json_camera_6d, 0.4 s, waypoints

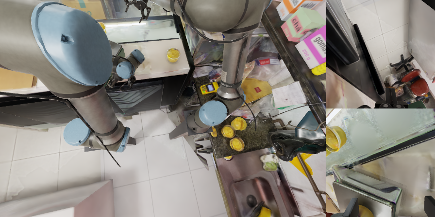R -187 -564 742, -58 44 69, 81 44 40, 87. L -364 -147 792, -74 46 49, 3 75 -66, 0. Camera 746, 7 -31 -95
{"right": {"position": [-0.187, -0.564, 0.742], "rotation": [0.125, -0.788, 0.603, 0.806, 0.435, 0.401], "gripper": 0.087}, "left": {"position": [-0.364, -0.147, 0.792], "rotation": [0.667, 0.480, 0.570, 0.028, 0.748, -0.663], "gripper": 0.000}}

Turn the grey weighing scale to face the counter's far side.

{"right": {"position": [-0.187, -0.564, 0.742], "rotation": [0.125, -0.789, 0.602, 0.806, 0.435, 0.402], "gripper": 0.087}, "left": {"position": [-0.364, -0.148, 0.788], "rotation": [0.667, 0.480, 0.570, 0.028, 0.748, -0.663], "gripper": 0.000}}
